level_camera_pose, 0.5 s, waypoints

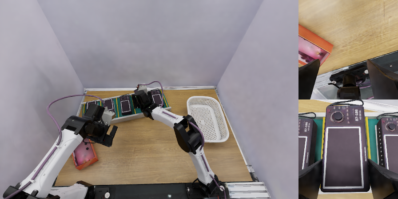R -58 768 599, -20 46 87, 97 -2 23, 76. L -241 691 281, 12 95 30, 93 0 -36, 86. Camera 887, 0 78 62, 100 1 0
R486692400480546587597498523076 L440673320512595530593500464086

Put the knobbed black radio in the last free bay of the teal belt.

R485694400479546586597499524061 L440673320511595531593500464086
